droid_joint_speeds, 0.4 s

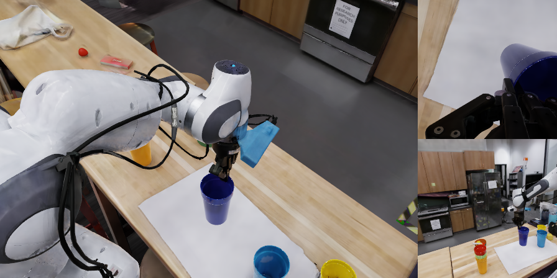R joints 10 -21 -18 -147 -10 124 -98, 401 -59 235, -4 -2 -100, -99 -13 4, 6. Camera -75 -370 972, 55 42 -72, 61 -79 0

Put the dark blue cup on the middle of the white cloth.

[-0.07, 0.28, -0.21, -0.11, -0.01, 0.40, -0.25, 1.00]
